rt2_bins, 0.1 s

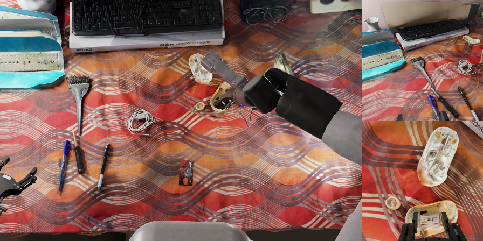R 471 -106 19, 26 23 -94, 67 -74 1, 41. L 257 422 147, 75 -33 -58, -39 -92 2, 70. Camera 126 23 1100, 25 0 -97, -2 -100 0

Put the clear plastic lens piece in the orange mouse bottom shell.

0 128 128 128 128 128 128 83 128 128 128 128 128 128 0
